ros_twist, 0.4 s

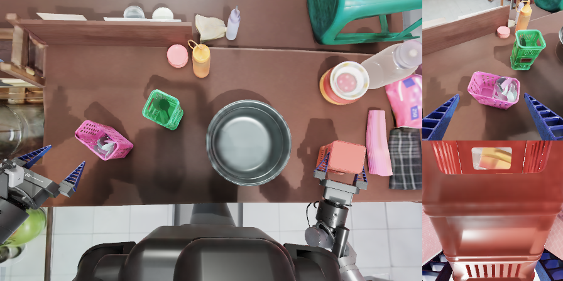R 258 -455 156, 98 -21 4, 21 93 -30, 93. L 247 406 265, 75 -33 -58, -41 -91 -1, 103. Camera 266 13 863, 6 -2 -100, 2 -100 2

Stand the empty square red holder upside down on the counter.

right_twist: {linear: {x: 0.001, y: 0.000, z: -0.036}, angular: {x: 0.60, y: -0.13, z: -0.10}}
right_gripper: {position: 0.052}
left_twist: {linear: {x: 0.000, y: 0.000, z: 0.000}, angular: {x: 0.00, y: 0.00, z: 0.00}}
left_gripper: {position: 0.103}
